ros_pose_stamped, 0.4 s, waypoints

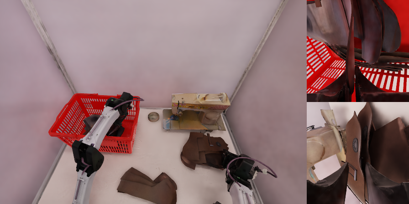R 285 -438 99, 75 -38 -55, -50 23 -84, 25. L 461 202 177, 42 32 -85, -40 -78 -49, 2. Camera -68 -22 878, 71 -2 -71, -3 -100 0
right_pose: {position: {x: 0.2846, y: -0.4384, z: 0.0990}, orientation: {x: -0.467, y: 0.745, z: -0.410, w: 0.244}}
right_gripper: {position: 0.0250}
left_pose: {position: {x: 0.4609, y: 0.2024, z: 0.1769}, orientation: {x: -0.928, y: 0.252, z: -0.167, w: 0.217}}
left_gripper: {position: 0.0020}

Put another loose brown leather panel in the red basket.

right_gripper: {position: 0.0255}
left_pose: {position: {x: 0.4600, y: 0.2020, z: 0.1773}, orientation: {x: -0.928, y: 0.252, z: -0.167, w: 0.217}}
left_gripper: {position: 0.0196}
